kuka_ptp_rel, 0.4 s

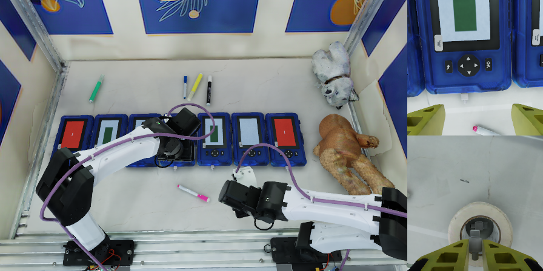R joints 69 66 37 -45 20 53, 134 -123 71, 41 11 -91, 23 -97 -1, 10. L joints -44 96 70 -48 -9 -40, 281 74 96, 30 -7 -95, -5 -100 5, 54. Camera -159 -6 970, 50 0 -87, -1 -100 -1

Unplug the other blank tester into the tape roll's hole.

R: PTP_REL {A1 0.03, A2 0.07, A3 0.05, A4 0.04, A5 -0.01, A6 0.00}
R: GRIP(0.0)
L: PTP_REL {A1 8.07, A2 -17.29, A3 -19.55, A4 5.37, A5 -0.71, A6 8.33}
L: GRIP(55.3)
